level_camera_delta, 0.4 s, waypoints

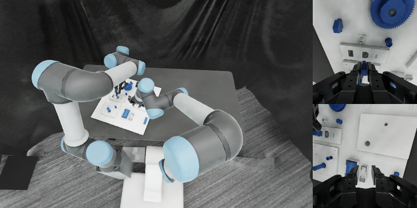R -116 938 484, -26 96 12, 94 28 -17, 26. L -259 985 618, -22 84 -49, 96 10 -26, 11. Camera 1056, 1 89 46, 100 -1 0

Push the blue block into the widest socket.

R508502488493516505501 L501519500499509501489
